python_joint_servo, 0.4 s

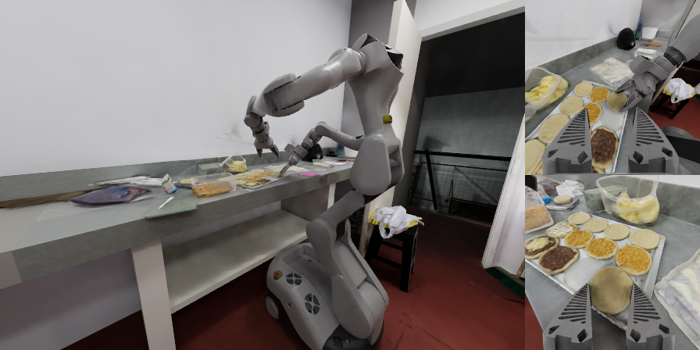R joints -67 -11 -30 -120 -8 -77 23, 488 32 19, 47 41 -78, 67 -75 0, 93. L joints 93 66 -14 -127 -42 38 -39, 448 166 163, 41 -65 -64, -85 -53 1, 104. Camera -410 910 300, 76 -61 -22, -63 -78 0
right.servo_j([-1.171, -0.201, -0.522, -2.097, -0.139, -1.343, 0.410])
right.gripper.move(0.093)
left.servo_j([1.621, 1.155, -0.237, -2.215, -0.739, 0.667, -0.675])
left.gripper.move(0.104)

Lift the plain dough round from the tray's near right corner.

right.servo_j([-1.171, -0.201, -0.522, -2.097, -0.139, -1.343, 0.407])
right.gripper.move(0.097)
left.gripper.move(0.106)
